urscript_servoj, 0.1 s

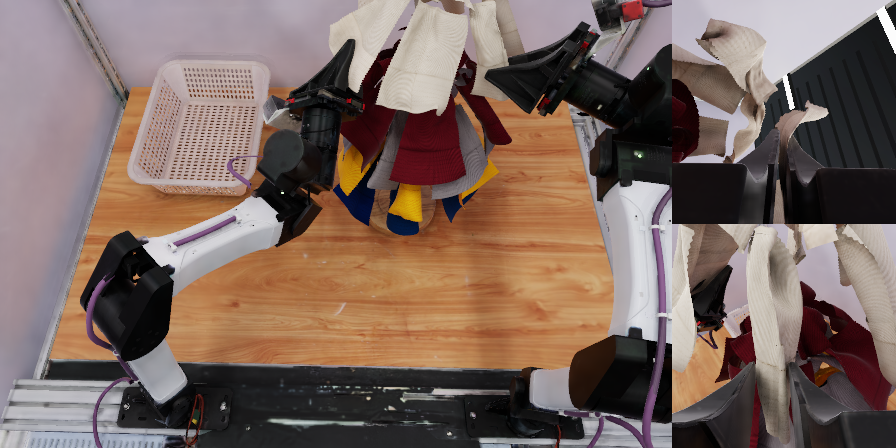R joints -9 79 85 8 -64 23, 370 -203 461, 56 82 11, 83 -53 -18, 25. L joints -44 98 74 53 -33 -113, 409 5 455, 91 -11 39, -22 68 70, 5. Camera -161 -6 962, 50 3 -87, 3 -100 -2
servoj([-0.1510, 1.3796, 1.4831, 0.1442, -1.1166, 0.3988]) # right
rq_move(180) # right
servoj([-0.7759, 1.7135, 1.2864, 0.9265, -0.5823, -1.9799]) # left
rq_move(241) # left

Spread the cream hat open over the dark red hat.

servoj([-0.1585, 1.3514, 1.3550, 0.3285, -1.1317, 0.4165]) # right
rq_move(255) # right
servoj([-0.7705, 1.7298, 1.2057, 1.0432, -0.5619, -1.9937]) # left
rq_move(255) # left
